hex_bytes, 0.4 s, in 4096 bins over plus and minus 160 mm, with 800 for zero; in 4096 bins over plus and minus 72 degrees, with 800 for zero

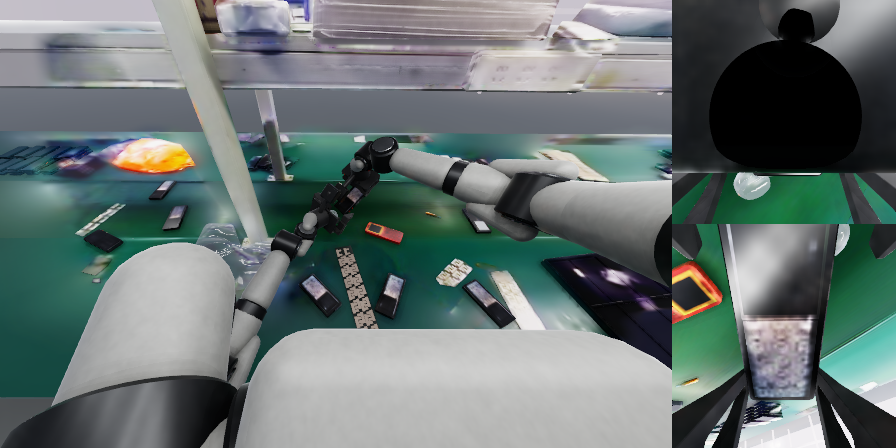R 86 434 581, 12 92 37, -71 -18 68, 52. L 19 468 525, 64 24 73, 71 19 -68, 89. Base. Camera 566, 0 72 69, 100 -1 0

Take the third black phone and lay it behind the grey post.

8008008008008008009F58008008008008008000358657FF800
